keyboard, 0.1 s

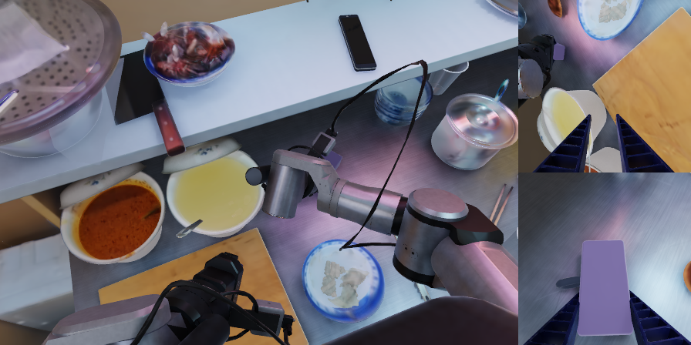R 160 792 472, 41 71 58, 81 0 -58, 56. L -38 631 160, 32 81 49, -22 57 -80, 34. Camera 817, 0 86 51, 100 0 0

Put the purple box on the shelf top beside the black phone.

R> d3 r17 s9 x41
